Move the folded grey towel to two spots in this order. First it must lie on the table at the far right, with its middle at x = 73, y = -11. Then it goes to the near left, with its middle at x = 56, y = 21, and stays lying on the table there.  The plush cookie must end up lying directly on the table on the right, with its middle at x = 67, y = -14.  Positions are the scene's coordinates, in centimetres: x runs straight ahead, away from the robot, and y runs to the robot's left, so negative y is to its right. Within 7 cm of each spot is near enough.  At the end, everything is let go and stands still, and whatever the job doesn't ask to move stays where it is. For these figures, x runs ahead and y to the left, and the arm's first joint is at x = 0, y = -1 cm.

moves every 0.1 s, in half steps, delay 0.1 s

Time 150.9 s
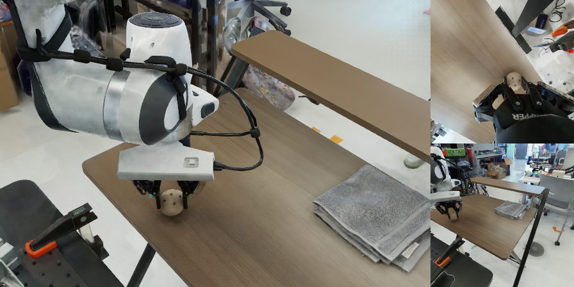C539 R485653398501600501400501499042e458495337

R488448477
R484466474
R482474476
R484476478
R490474483
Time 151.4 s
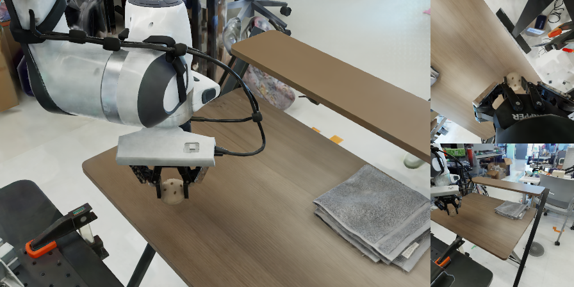C539 R485648397500600501400500500042e457491335

R495478487
R499484492
R498494496
hold
R500506502
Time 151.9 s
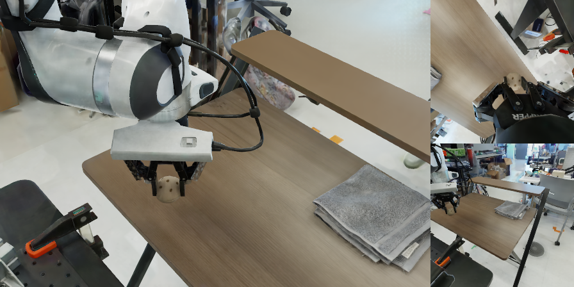C539 R484644395500600500400500500042e456488332

R502506504
R501506506
R503506506
R503506506
R503506506
R503506506
R503506506
R522506498500508500490
R543504488500516500490
R569502477500524498490
R586500466500528498490
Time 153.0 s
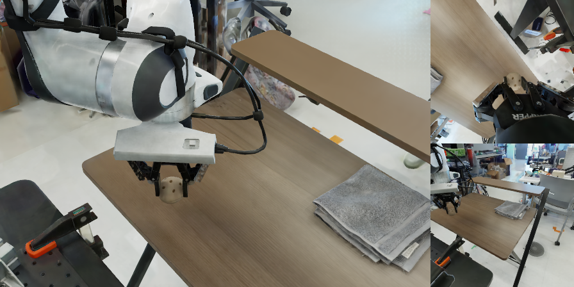C539 R486644395499600500400499503042e457488331

R590500463500530500490
R590498463498532500490
R590498463498534500490
R590498465498534500490
R565500476498526500490
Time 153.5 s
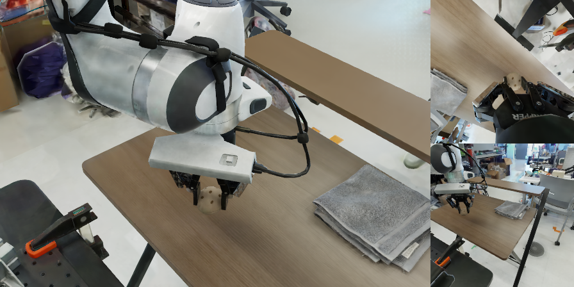C539 R503643388500600501402500522042e461489328

R565502476498526500490
R569502475498530500490
R581502470498534500490
R565502474498528500490
R569502473498528500490
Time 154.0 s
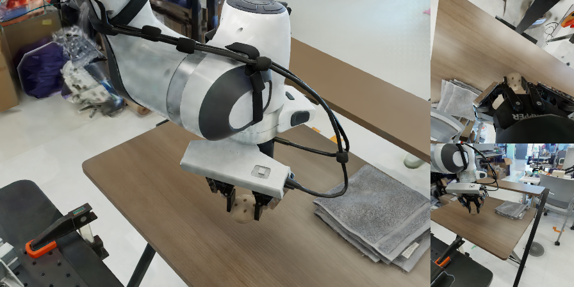C539 R517643383500600501407500537042e465491325

R571502471498532502490
R584500468498534502490
R567500477498528500490
R571502475496528500490
R573502473496532500490
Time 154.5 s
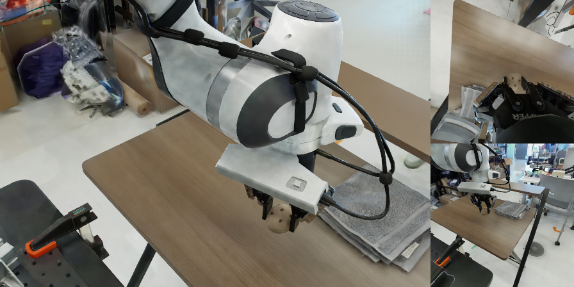C539 R530642377500600502414499551042e469494323

R583502470496536500490
R565502476498528500490
R567506475498532500490
R569508473498538502490
R571518473498536502490
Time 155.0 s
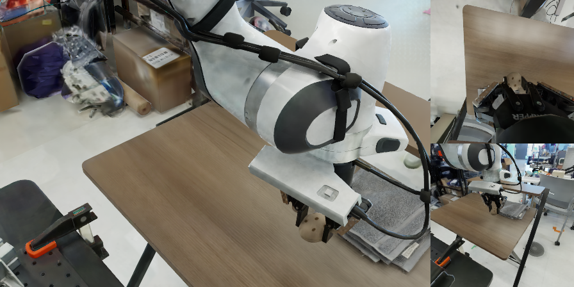C539 R543641372500600501424499565042e472497321

R571526475498532500490
R560552480496522500490
R550574483496516500490
R533578491496510502490
R522574496498508500490
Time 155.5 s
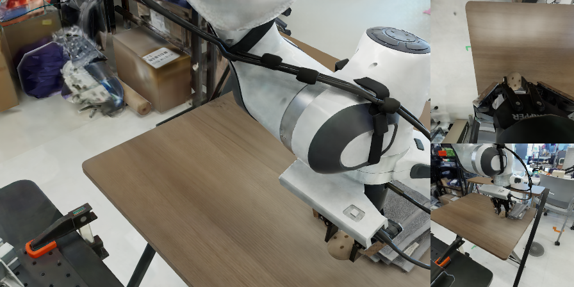C539 R553647368500600501433499575042e477504321

R518560500498506500490
R516548500498506498490
R516530500498506496490
R514516499498506496490
R512514497498506496530
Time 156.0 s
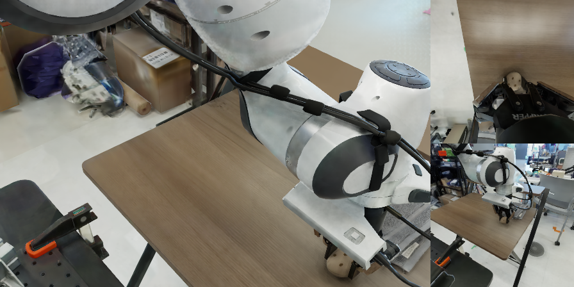C539 R554656368498600500434498575042e480512323

R510514497498506496530
R508514497498506496530
R508512497498506496522
R510506497498504496513
R508502499
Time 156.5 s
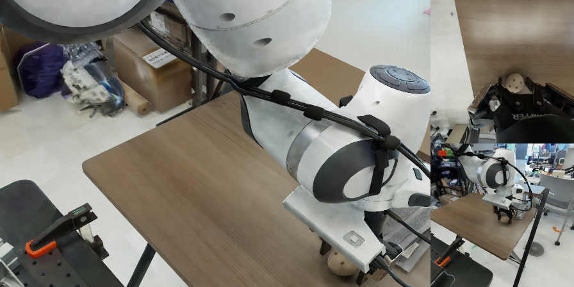C539 R555658368499600500435499576070e481513323

R506498501
R502496502
hold
hold
R498498496
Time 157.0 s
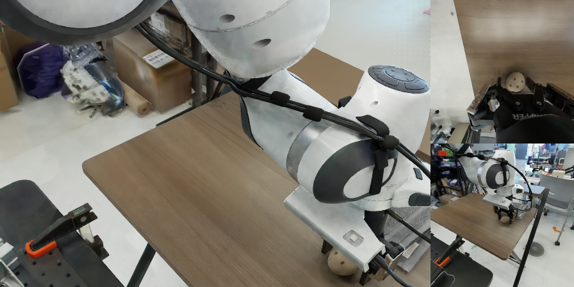C539 R555658368500600500436500577071e481514324

R498498496
R498498496
R498478498
R498458498
R500430502502500500505
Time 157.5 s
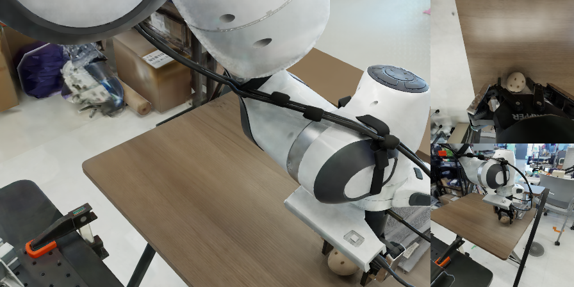C539 R556657368501600500436501577071e480513324

R498406502500500502505
R499412514500500504507
R500428524499500506500
R508460545499500508506
R520486562499500508500
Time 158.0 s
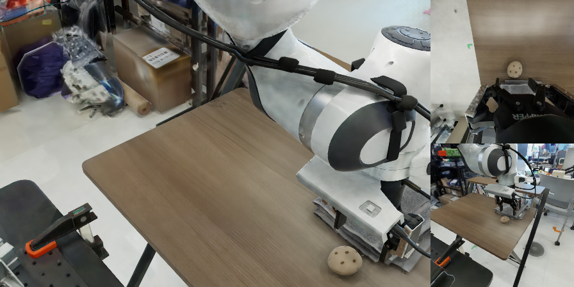C539 R560646371503600501436501576080e478509323

R527504567499500506500
R535518572499500506500
R538526566499502506500
R536526560499502506500
R535524552
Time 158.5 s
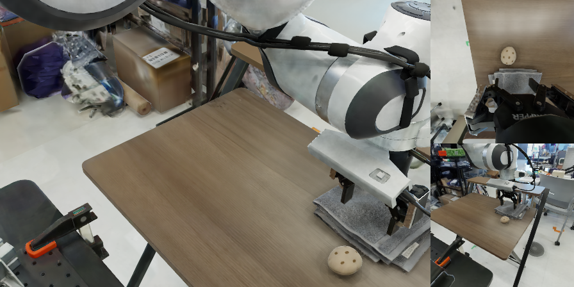C539 R565644382502600500435502576083e479515327

R528520543
R523516534499500506505
R519512530499500506505
R516510526
R512508523
